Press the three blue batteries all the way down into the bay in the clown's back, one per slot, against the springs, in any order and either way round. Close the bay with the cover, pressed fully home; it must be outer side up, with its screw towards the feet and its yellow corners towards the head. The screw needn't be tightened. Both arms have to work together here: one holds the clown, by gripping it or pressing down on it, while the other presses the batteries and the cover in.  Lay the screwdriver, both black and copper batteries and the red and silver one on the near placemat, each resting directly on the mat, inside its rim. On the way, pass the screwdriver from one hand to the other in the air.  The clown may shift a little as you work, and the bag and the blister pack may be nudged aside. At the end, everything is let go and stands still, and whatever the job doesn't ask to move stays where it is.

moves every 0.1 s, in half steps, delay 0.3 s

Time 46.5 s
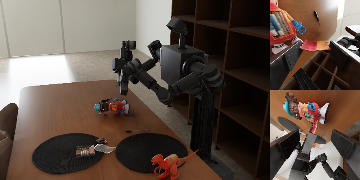C520 R476659727500574433591528531065e487664800 L477667717487566573491425566054e538640624

R501498496498566448500 L492498493515432424490
R499498496493566449500e509504488 L492500493513438430490
R499498496489566449500e508510501 L493500495511442436490e498486495
R498500499489568449500 L494498498510452448490e498486493
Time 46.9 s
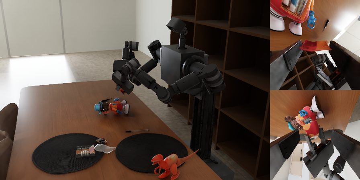C520 R476660727493574433597488478065e491666794 L474666715487566573422448533054e538639624

R499500497489566449500 L495500496509462458490
R501500496487560453500e509506493 L497500497504476472490
R501500496489558455500e501502503 L496500499503488486490
R498500499494540470500 L498500499502494494490
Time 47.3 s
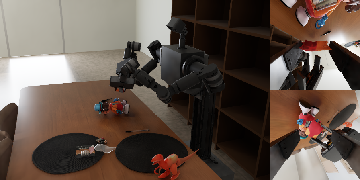C520 R477659726487572432560451437065e494668791 L472666714486566574401489492054e538638623

R500500500496524482500
R500500500497512490500
Re489498517
Re487496519
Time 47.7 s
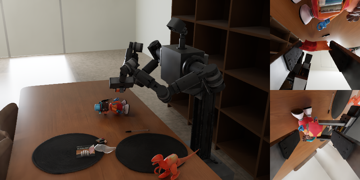C520 R477659725482571432517435426065e496668789 L472666714486566574401499483054e538637623

hold
hold
hold
R497512486
